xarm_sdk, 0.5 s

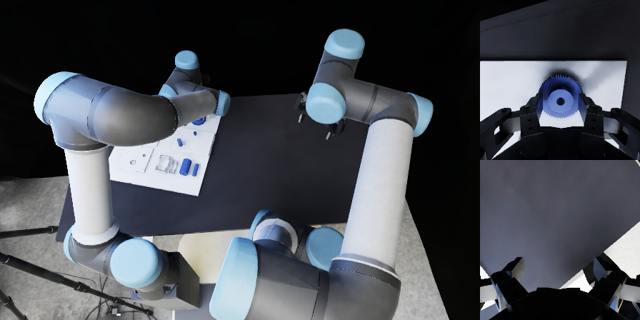R 323 -254 313, 0 0 -100, -69 -73 0, 85. L 610 120 39, 0 0 -100, -26 -97 0, 45. Camera -166 -8 1007, 49 -3 -87, -6 -100 0
right.set_servo_cartesian([323.5, -253.9, 312.8, 179.8, 0.0, -43.5])
right.set_gripper_position(848)
left.set_servo_cartesian([610.1, 120.3, 39.2, -179.8, 0.0, -14.9])
left.set_gripper_position(446)

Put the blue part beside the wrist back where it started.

right.set_servo_cartesian([323.3, -253.8, 312.9, 179.8, 0.0, -43.5])
right.set_gripper_position(850)
left.set_servo_cartesian([586.2, 178.9, 64.6, -179.7, -0.3, -14.9])
left.set_gripper_position(326)
